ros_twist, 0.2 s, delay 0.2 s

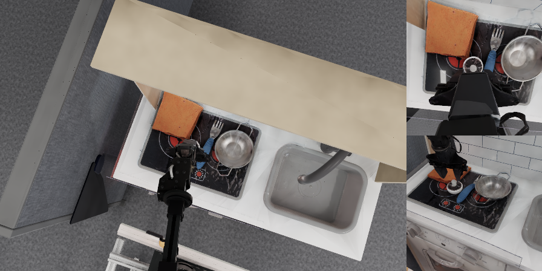R 302 84 76, 27 4 -96, 16 -99 1, 37. Camera 250 34 918, 12 4 -99, 35 -94 0

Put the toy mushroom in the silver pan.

twist: {linear: {x: 0.010, y: -0.001, z: -0.035}, angular: {x: 0.02, y: 0.02, z: -0.01}}
gripper: {position: 0.036}
